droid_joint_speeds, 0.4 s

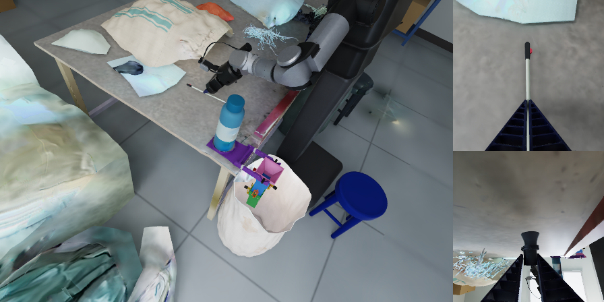R joints -13 -63 31 -63 -128 69 -31, 259 -309 66, 9 71 -70, -99 11 -1, 22. L joints 3 61 -20 -97 24 40 35, 358 462 36, 56 17 -81, 31 -95 1, 6. Camera -246 1158 868, 29 -51 -81, -72 -67 17

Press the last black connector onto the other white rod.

[0.05, -0.23, 0.01, -0.66, 0.03, -0.09, 0.33, 1.00, -0.19, 0.16, -0.04, -0.34, 0.56, 0.59, -0.03, 1.00]
